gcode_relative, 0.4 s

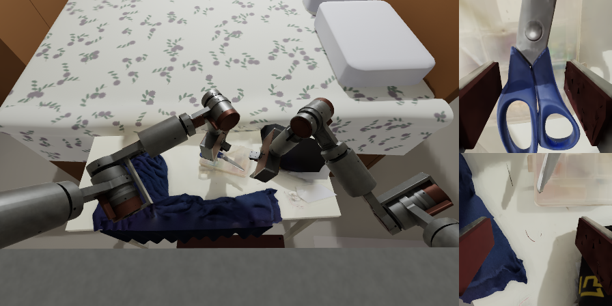R 421 -92 119, 9 29 -95, 96 -29 1, 61. L 510 51 72, 0 0 -100, -92 39 0, 43. Base. Head 0 60. Camera 66 0 827, 51 0 -86, 0 -100 0

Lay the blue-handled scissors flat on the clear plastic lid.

T1 G91 G1 X0.0 Y0.0 Z0.0 A0.0 B0.0 C0.0 S59.5
T2 G91 G1 X8.6 Y-12.1 Z0.6 A0.1 B-0.1 C0.2 S0.0
